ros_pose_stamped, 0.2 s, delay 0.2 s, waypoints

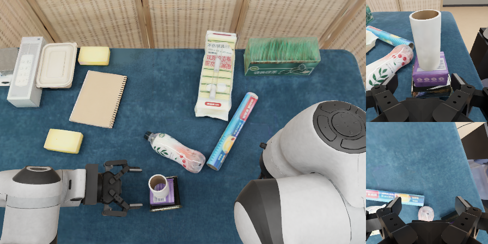R 337 -219 258, 2 0 -100, -92 40 -2, 85. L 322 83 113, 8 -87 -48, -100 -7 -2, 85. Camera 222 -34 865, 37 0 -93, 1 -100 1
right_pose: {position: {x: 0.3368, y: -0.2186, z: 0.2575}, orientation: {x: -0.549, y: 0.835, z: -0.007, w: 0.009}}
right_gripper: {position: 0.0849}
left_pose: {position: {x: 0.3217, y: 0.0833, z: 0.1132}, orientation: {x: 0.627, y: -0.590, z: 0.379, w: 0.338}}
left_gripper: {position: 0.0847}

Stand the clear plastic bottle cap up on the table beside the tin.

right_pose: {position: {x: 0.3333, y: -0.2353, z: 0.2635}, orientation: {x: -0.554, y: 0.833, z: 0.003, w: 0.001}}
right_gripper: {position: 0.0850}
left_pose: {position: {x: 0.3538, y: 0.1158, z: 0.1301}, orientation: {x: 0.616, y: -0.647, z: 0.325, w: 0.309}}
